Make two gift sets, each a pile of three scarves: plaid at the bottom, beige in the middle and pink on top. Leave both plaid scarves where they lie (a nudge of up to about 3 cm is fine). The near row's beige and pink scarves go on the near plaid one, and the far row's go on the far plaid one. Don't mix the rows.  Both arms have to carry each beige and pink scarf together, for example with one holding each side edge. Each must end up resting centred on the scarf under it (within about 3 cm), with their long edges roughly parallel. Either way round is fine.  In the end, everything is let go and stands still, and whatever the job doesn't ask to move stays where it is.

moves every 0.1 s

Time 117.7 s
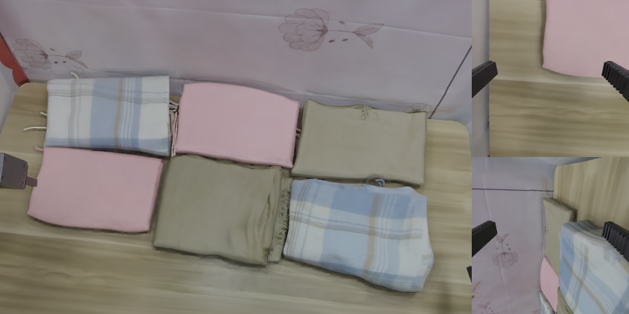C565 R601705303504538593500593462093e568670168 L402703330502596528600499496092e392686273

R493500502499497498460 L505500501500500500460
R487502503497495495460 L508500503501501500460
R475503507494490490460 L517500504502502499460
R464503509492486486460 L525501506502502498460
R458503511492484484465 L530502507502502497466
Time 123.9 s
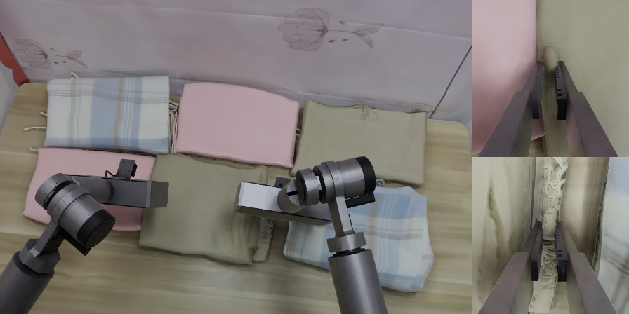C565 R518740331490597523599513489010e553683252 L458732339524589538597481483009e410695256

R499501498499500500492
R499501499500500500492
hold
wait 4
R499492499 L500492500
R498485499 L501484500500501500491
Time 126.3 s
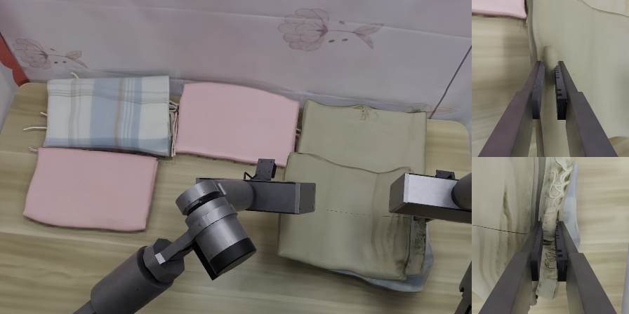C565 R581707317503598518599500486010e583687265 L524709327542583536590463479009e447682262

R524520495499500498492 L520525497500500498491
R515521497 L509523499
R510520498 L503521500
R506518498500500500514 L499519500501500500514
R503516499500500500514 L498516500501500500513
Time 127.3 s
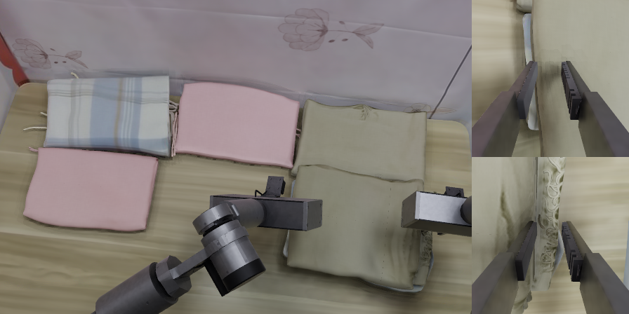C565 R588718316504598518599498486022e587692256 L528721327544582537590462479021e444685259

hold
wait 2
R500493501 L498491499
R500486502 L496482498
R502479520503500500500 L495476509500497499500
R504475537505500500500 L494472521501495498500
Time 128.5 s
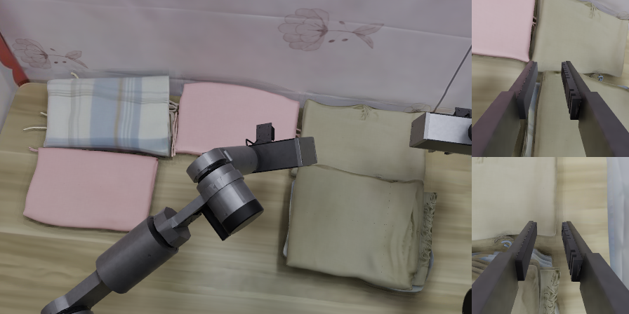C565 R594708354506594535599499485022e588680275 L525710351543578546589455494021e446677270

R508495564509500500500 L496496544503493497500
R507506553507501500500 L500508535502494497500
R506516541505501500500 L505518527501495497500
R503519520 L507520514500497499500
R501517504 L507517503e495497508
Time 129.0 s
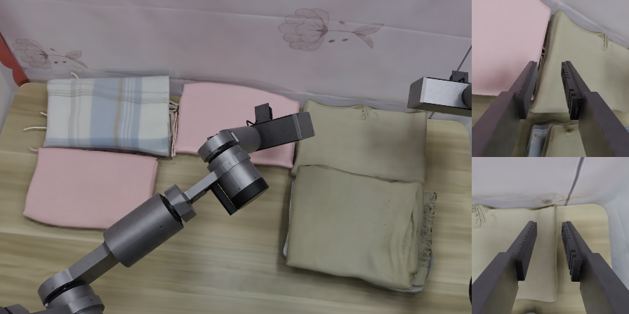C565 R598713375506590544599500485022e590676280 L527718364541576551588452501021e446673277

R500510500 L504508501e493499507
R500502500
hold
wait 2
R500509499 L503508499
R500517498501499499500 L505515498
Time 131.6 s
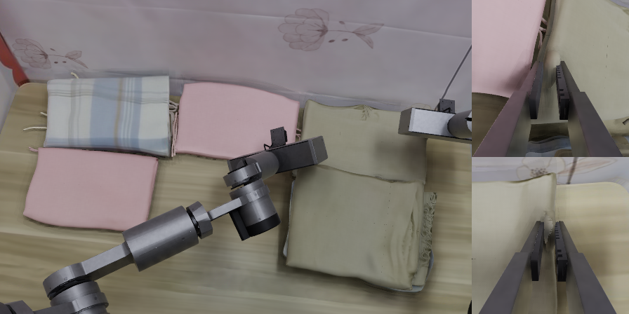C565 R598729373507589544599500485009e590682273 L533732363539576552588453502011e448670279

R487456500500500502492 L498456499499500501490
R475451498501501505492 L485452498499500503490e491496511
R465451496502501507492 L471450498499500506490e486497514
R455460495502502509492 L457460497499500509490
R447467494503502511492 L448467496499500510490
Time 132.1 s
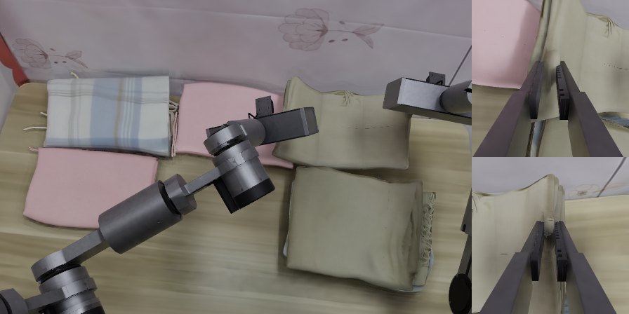C565 R580706372497588546598511485009e581677278 L520707362532580551593462501011e442669283

R441480494504502513492 L441482498498500511490
R438492494504503514492 L438492499498501511490
R436498494503502513492 L437498498499501512490
R436499494503502513492 L436500498499500512490
R437500494504502514492 L436501498498500512490
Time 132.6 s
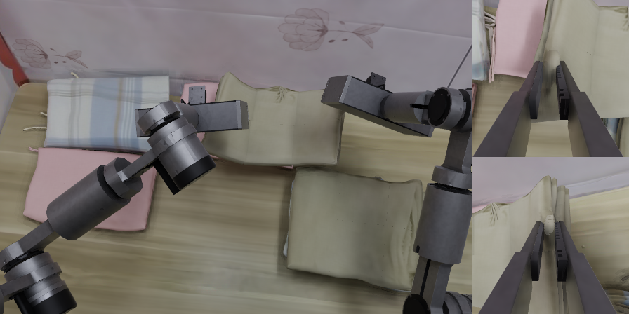C565 R546702370478581554592536483009e565678271 L486704362514586549599484499011e428672288

R436500494503502514492 L437500499498501512490
R436500495503503513492 L436500501498501512490
R436499497504502513492 L435500502499500512490
R436500499503502512492e482499484 L436500504499500512490
R436500502503502511492 L436500506499500511490
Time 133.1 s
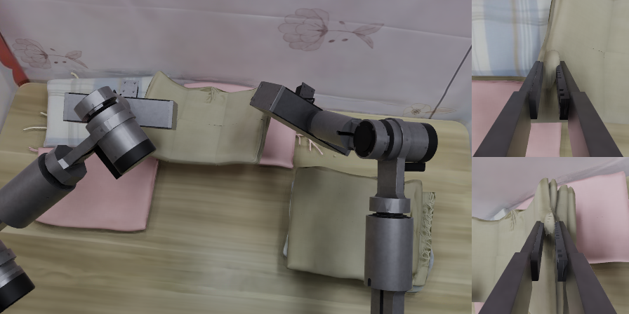C565 R512702370462570561580558483010e553678261 L452704364495588547600508495011e411673292

R437499505503501511492 L436499510499499511490
R437499506502502511492 L437500512499499511490e472495502
R438500507502502511492 L437500513499499511490e472495501
R437500509503501510492e492488509 L437501513499499511490
R444507511502501509492e497487516 L443507516499499510490
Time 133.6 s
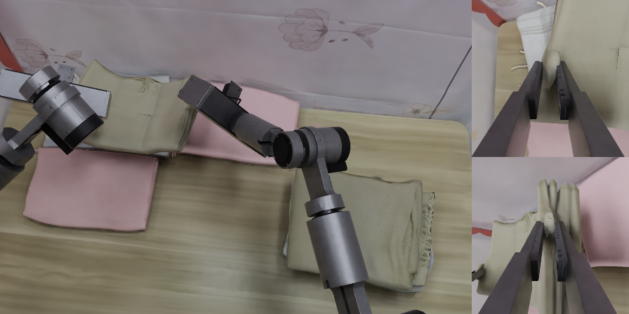C565 R478704376452558566567573484010e545672262 L418705372477586545595529492012e395670293

R451513514502501508492 L448514517499499509490
R466517511502501505492 L461518513500499506490
R479519508502500503492 L473521510500499504490
R489519505 L483522506
R497518503500501502492 L489520504501499501490
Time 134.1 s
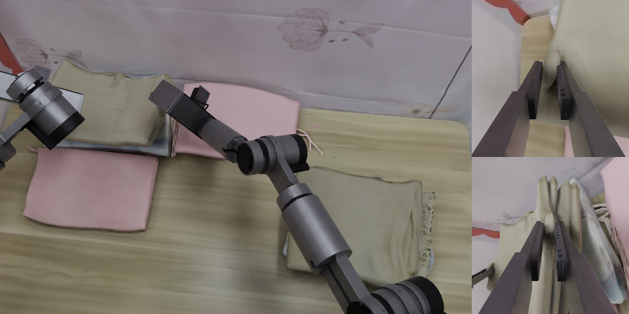C565 R465713381448552568561578487010e545666270 L402716378469584545592539492012e387670291

R501517501500501501514 L493517502501499500514
R502516500500500500514 L496515501501499500510
R501508500500500501508 L498509500
L499502500
hold
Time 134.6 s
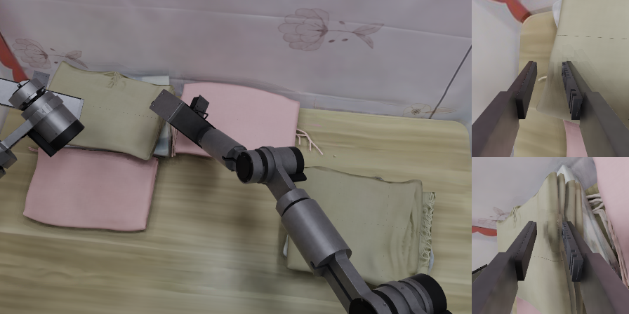C565 R464719380447552567560579486023e546666271 L400720379468583546592539494022e386672290

hold
hold
hold
hold
hold
R503492498 L502492498
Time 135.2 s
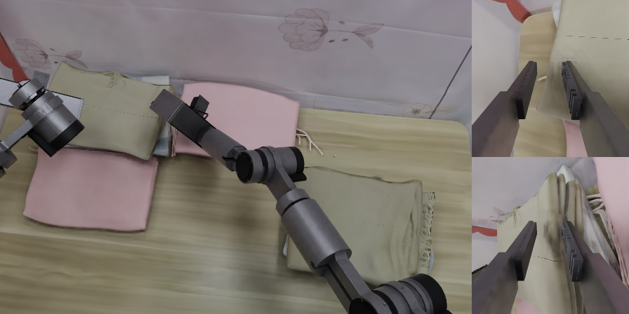C565 R465717380448551568560579486023e546667270 L400720379468583545592539494022e386671290

R507485495499500499500 L505484497500500499500
R522483492498498495500 L521479500500499497500
R537481492498496492500 L536476503501499495500
R550488495497495489500 L551482507501500492500
R559497497495494487500 L559491510501500491500
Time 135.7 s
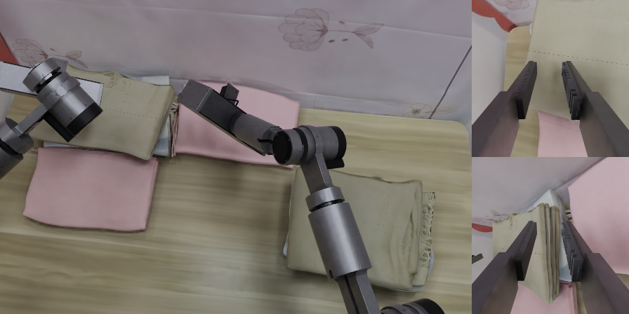C565 R483709377451562561571569487023e550673266 L417710380475585545595531496022e396668295

R562499498495494486500 L563493512502500490500
R561498498496494486500 L563492512502500490500
R561497498495494486500e527502520 L562492511501500491500
R561497499495494486500e529499522 L562492511501500490500
R563497500496494486500 L563492511502500490500
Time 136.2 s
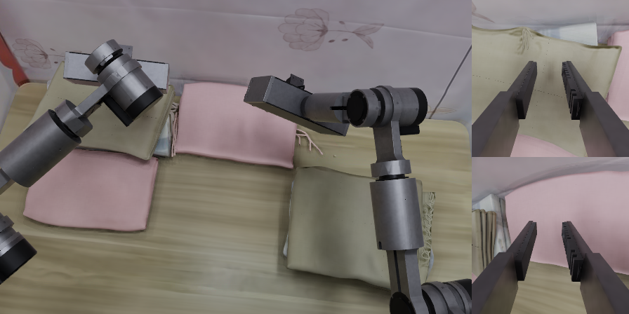C565 R516709374463579549588546491022e563674274 L451707384490588547599513497022e415663299

R562497498496494486500 L563492511502500491500
R548507499496495489500 L552503509501500492500
R534517500497497491500 L540514507501500494500
R516519499498498495500 L520517503500500497500
R501517500 L505517500
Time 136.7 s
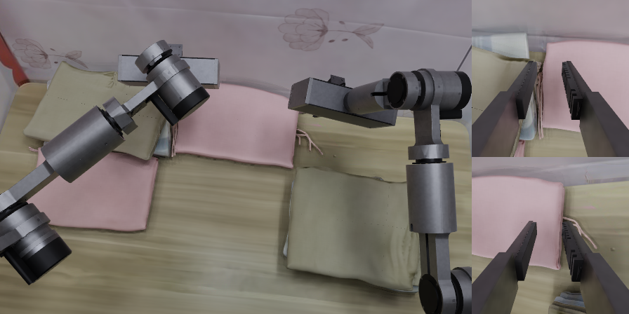C565 R535714373474587542595531495022e572674279 L473711387501588548600501497022e428658299

R498509500 L500510500
R499502499 L500502500
hold
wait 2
R498509500 L499509500
R496518499 L497517500
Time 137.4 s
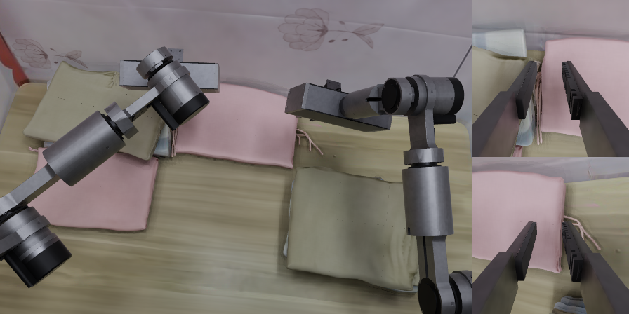C565 R534718373474587542595531495022e571675277 L473715387501588548600501497022e428660298

R494527497 L497525500
R492532497501500500500 L496531500500499500500
R493531497 L496529500
R493529498 L497527500
R495521499 L498520500
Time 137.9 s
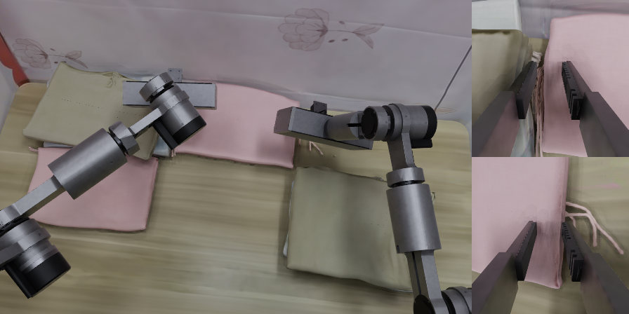C565 R531734372473586543595532495023e571679273 L471729387500588548600501498022e427664296

R497513499 L499513499
R498506500500500501478 L500506500501500500478
R500501500500500501478 L500502500501500500478
R501501499500500500488 L500501500500500500488
R500501499500500499492 L500500500500500500491
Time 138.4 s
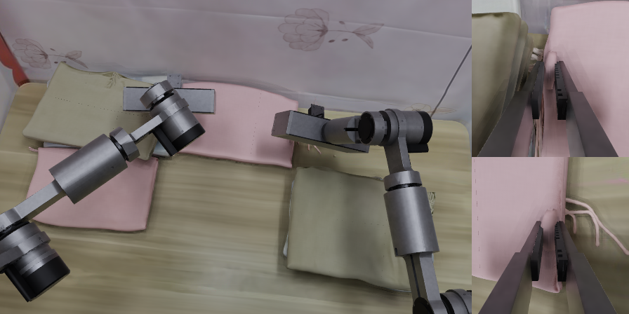C565 R530735373473586544594532495010e570679272 L470732388500587549600501498009e427665295

R500501500500500500492 L500499500500500500491
R500501500500500500492 L500500500500500500491
hold
hold
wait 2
R499492500 L501492500
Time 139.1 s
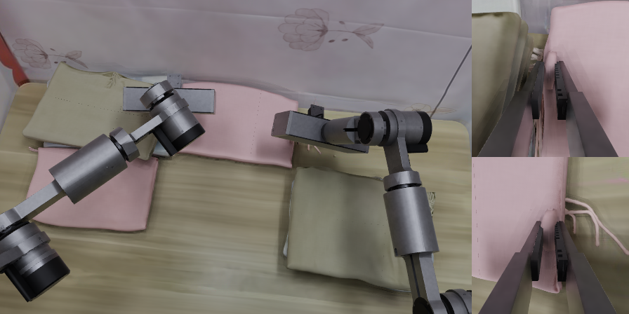C565 R530735372473586543595532495010e570679273 L470732387500587548600501498009e427664296

R498483500 L502484500
R495468500 L500471500499500501491
R491456500500499501492 L498458500
R482450501500500504492 L489453501500500503491
R475447500500501505492 L481452502499500505491
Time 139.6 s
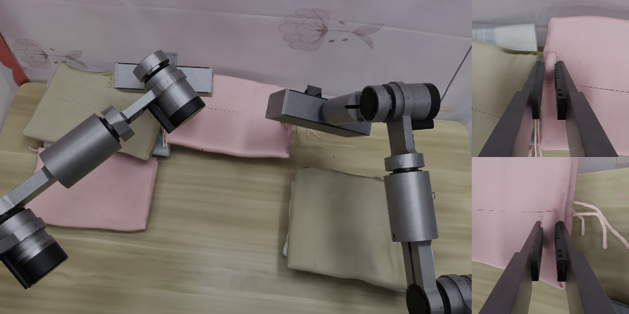C565 R524716372470586542594535495010e566674276 L468713387497588547600505497009e426660299

R467447500501502507492 L472455503499500506491
R463449500502502509492 L466457503500500507491
R454460499502502511492 L455468503499501510491
R446471498502503513492 L447476504499501511491
R440485497502503514492 L442488503499501512491
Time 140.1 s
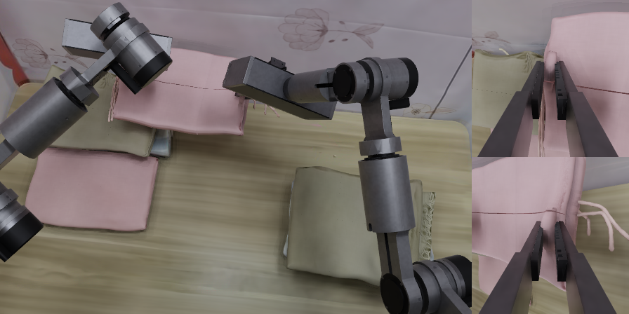C565 R500695372457577547585552494009e556667278 L444695390482587547597523494009e417653305

R438495498502503514492 L440497503499501513491
R437500497501503514492 L439500503498501513491
R437500497501503515492 L439500503498501513491
R443506497502503514492 L443507503499501512491
R448514497502503513492 L448514502499501511491
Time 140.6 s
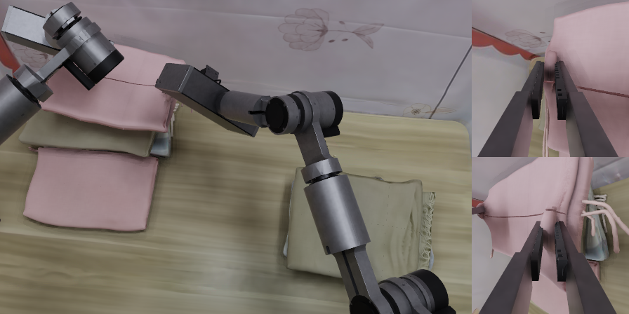C565 R467697373441561553568573493009e546666271 L413696393464581546589545491009e402654305

R463519498500503509492 L461519501499500508491
R477520499500502506492 L473521501500500505491
R488520499500501504492 L483521501
R496519500 L489521500500500502491
R500517500500500501514e507505503 L494518500500500501514e502509495
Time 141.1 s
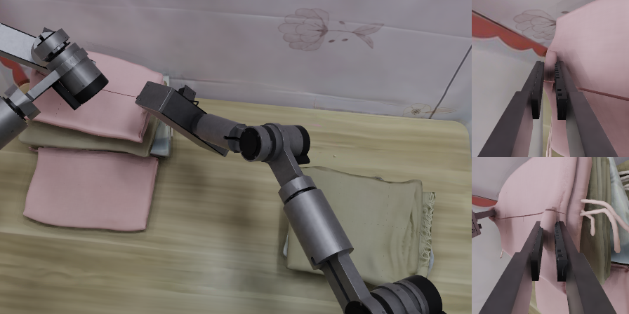C565 R458707372437555555561578491012e545666270 L401707394458578547585552491011e396658302

R502515500500500501514e508506502 L497515500500500500513
R502509501500500500508 L499509500500500500507
L500502500
hold
hold
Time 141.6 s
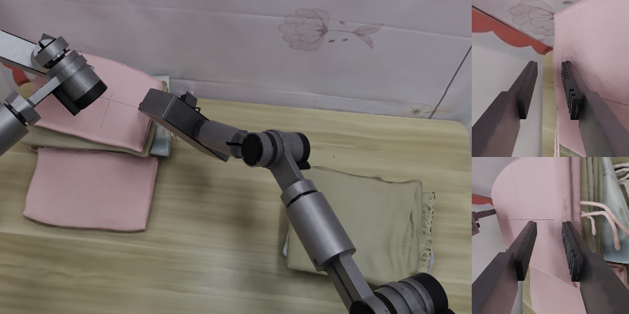C565 R458711372437555554561579491022e547667270 L400710394457578546585552491021e396660301

hold
hold
hold
hold
hold
hold
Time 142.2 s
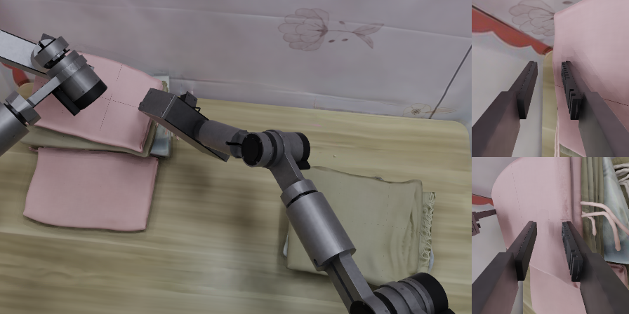C565 R458711372437555555561579491022e546668269 L400710394457578546585552491021e396660301

R503491496 L502492496499500499500
R506482493500501499500 L503483493
R510481477502503495500 L503482474495497494500
R513483460503505492500 L503482455490495488500
R514492450503507489500 L500492442487494483500
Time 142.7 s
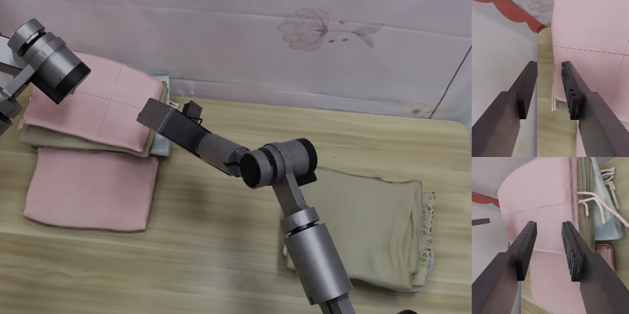C565 R463702360446559560568573490022e543674256 L402702380467587535592539490021e393661300

R514498445504507487500e493518450 L499500435485493481500
R511504443504507487500e498515454 L498506433484493481500
R511508445504508487500 L499508434485493480500
R505527460503506491500 L498521451489494486500
R497544476502503494500 L498532470493496492500
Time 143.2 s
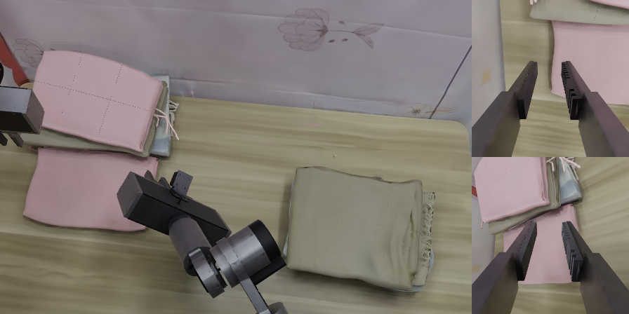C565 R466709334466564570579559484022e539680234 L399708349493599508600508496021e385669291

R496536490500501496500e509508502 L499527485497499496500
R494522499e508506513 L499520496
R497509503 L500511499
R500502501 L500502500
hold
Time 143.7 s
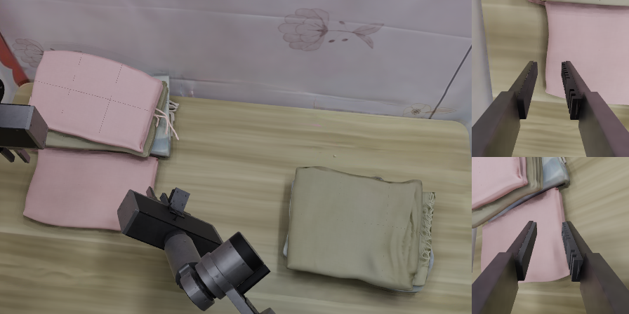C565 R465718333469565569581557483022e542681235 L400715346496600506600505496021e384674286

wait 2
R496508501 L499509500
R493516502 L498518501
R491524503 L497527500499499500500
R489529505501499500500e503500515 L497533501
R489528505e503499517 L497531501500499500500
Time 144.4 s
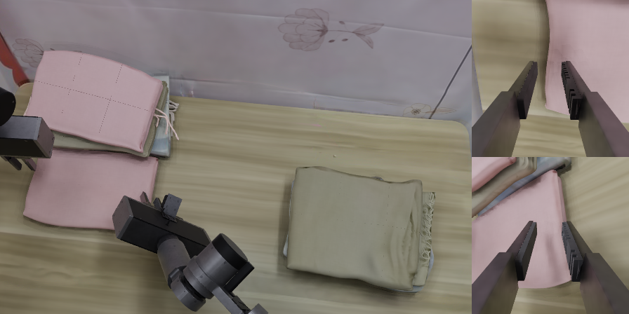C565 R459729334468565569580557484022e542681239 L399727347496600506600505497021e384677283

R490525505 L497527501
R492517503 L498520500
R494510502 L499514499
R497505501500499500478 L499507500500500500478
R499501500500499500478 L500502500500500500478
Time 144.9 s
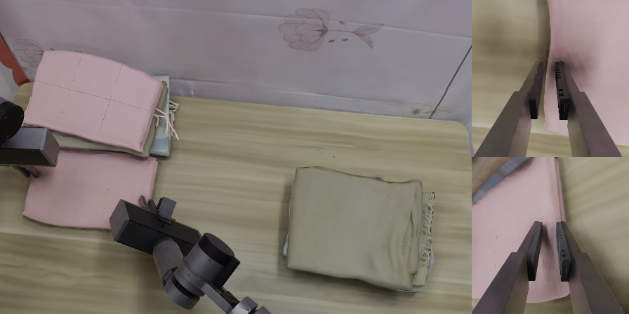C565 R456736336467564569580557485011e541679243 L398735347496600506600504497010e383679280

R500500500500500500488 L500500500500500500489
R500500500500500500492 L499500500500500500491
R500500500500500500492 L500500500500500500491
R500500500500500500492 L500500500500499500491
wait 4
R499494493 L500494493
R498489487 L501488486
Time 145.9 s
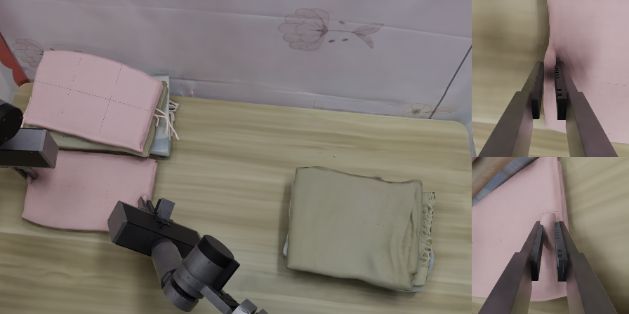C565 R456734334467564569581557485010e541679242 L398734345495600506600505498009e383679280

R497475489499500500492 L503474489
R496460493 L504460493
R508451496498501499492 L516452497501502499491
R522448497498501497492e502501505 L527449499501502498491
R534451497498501495492e506503509 L537452499500501497491
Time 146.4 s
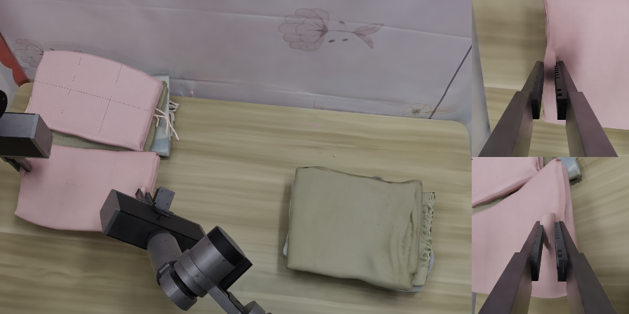C565 R462711330470568567583553484010e540679240 L405712341497600505600503497009e388675286

R542455497497501493492 L543456498500501496491
R550467496496502492492 L552468499501502496491
R556478495496502491492 L560479499501502496491
R560490495496502490492e517510514 L564489498500501495491
R562498495496502490492e522512516 L564496499500501494491
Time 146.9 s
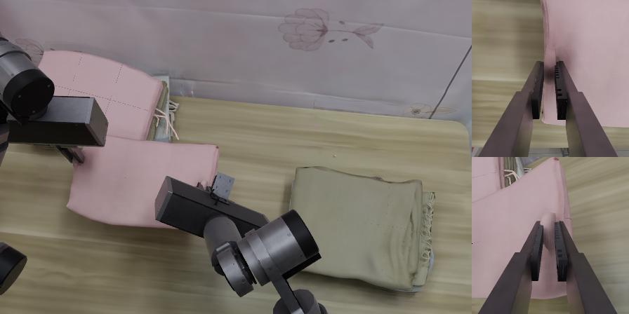C565 R491698326484577562590537478010e545681244 L436699339505600505600495494009e409670294

R563500497496501490492 L564499498500501494491
R562501496496501490492 L565499498500501495491
R562501495496502490492 L565499498501501495491
R562500495496502490492 L565499497501501495491
R562500495496502489492 L564499496500501495491
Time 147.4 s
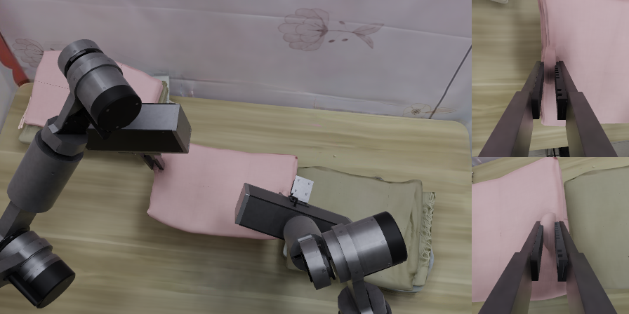C565 R525698322501583556595516474010e556686250 L470699336514599505599486491009e428668292

R563500494496503489492 L564499496500501495491
R563500493495503489492 L564499496500501495491
R562500493495503488492 L564498495500501494491
R562500493496503487492 L564498494500500494491
R563500492495503487492 L565499494500500495491
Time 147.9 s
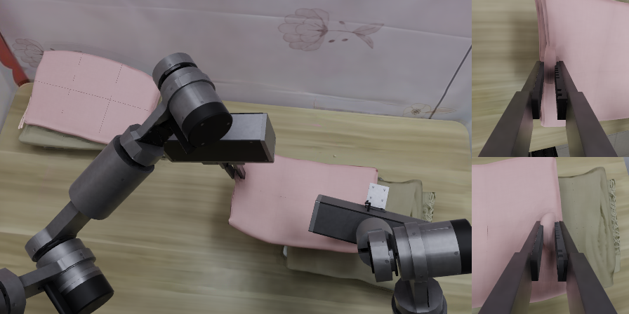C565 R558698317523586546595490472010e570689257 L505699332524597504597477488009e445661289

R560500492495503488492 L561505494500501495491
R558501493496504489492e524505501 L558509494500501495491e516483501
R545506495497503491492e516508490 L544516495500500496491e507489503
R533510495498503494492 L530521497
R522514497499502497491 L516523498
